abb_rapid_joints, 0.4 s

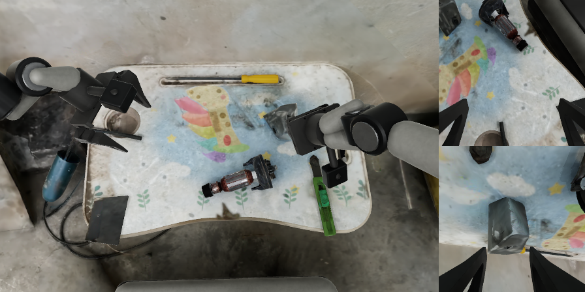R joints -64 47 -86 -91 -90 -25 -16, 464 -158 91, 43 19 -88, -37 93 1, 42. L joints -46 53 -49 -81 19 -21 -82, 442 158 174, -27 -63 -73, -90 43 -4, 89. Camera 126 28 894, 35 -3 -94, -4 -100 2
T_ROB_R: MoveAbsJ [-64.1,47.0,-85.6,-91.4,-89.9,-25.5,-16.3], vmax, fine, tool0;
T_ROB_R: g_MoveTo 41.9;
T_ROB_L: MoveAbsJ [-46.0,52.5,-49.0,-80.6,19.0,-21.5,-82.2], vmax, fine, tool0;
T_ROB_L: g_MoveTo 89.2;

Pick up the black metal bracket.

T_ROB_R: MoveAbsJ [-61.1,42.9,-84.8,-86.4,-90.9,-24.2,-17.3], vmax, fine, tool0;
T_ROB_R: g_MoveTo 88.2;
T_ROB_L: g_MoveTo 89.1;
